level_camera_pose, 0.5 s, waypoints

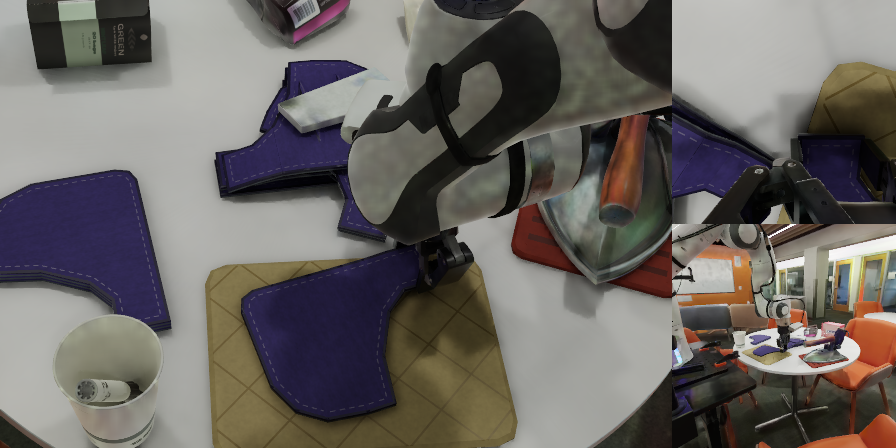R 146 852 610, 0 100 0, 38 0 -92, 49. Camera 871, 6 79 61, 100 -8 0
R536713403500600500538500408049

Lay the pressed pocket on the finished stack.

R515670397500600500505500400010
